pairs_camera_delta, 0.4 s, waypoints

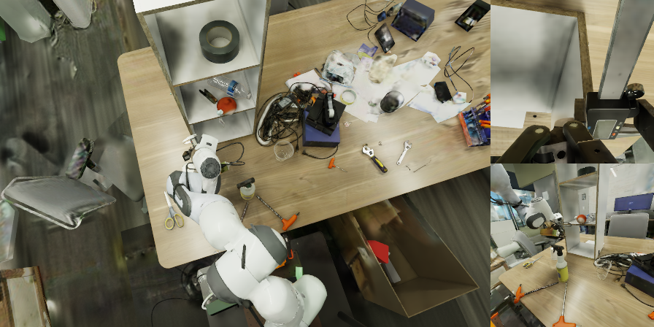R -216 -72 1281, -28 -26 92, -89 42 -15, 38. Camera 1427, 2 -27 -96

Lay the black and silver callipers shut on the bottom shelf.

position x=+50 y=-30 z=+34 rotation rx=+1.5 ry=+1.6 rz=+8.3 grip=-38
